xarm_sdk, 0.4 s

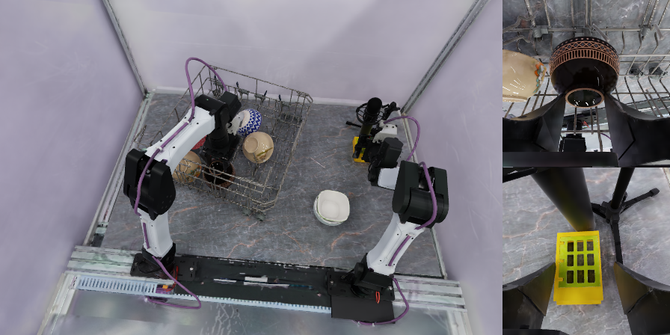R 499 -374 49, 92 -5 -38, -6 -100 -1, 80. L 307 167 153, 9 -2 -100, -28 -96 0, 52. Camera -161 27 940, 51 4 -86, 9 -100 1
right.set_servo_cartesian([499.2, -373.7, 49.5, -178.6, -67.6, -4.5])
right.set_gripper_position(789)
left.set_servo_cartesian([307.1, 166.8, 153.4, -179.7, -5.1, -16.5])
left.set_gripper_position(519)

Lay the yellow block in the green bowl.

right.set_servo_cartesian([486.2, -364.4, 52.5, -178.9, -67.7, -2.8])
right.set_gripper_position(793)
left.set_servo_cartesian([308.0, 166.5, 155.8, -179.8, -5.3, -16.5])
left.set_gripper_position(651)
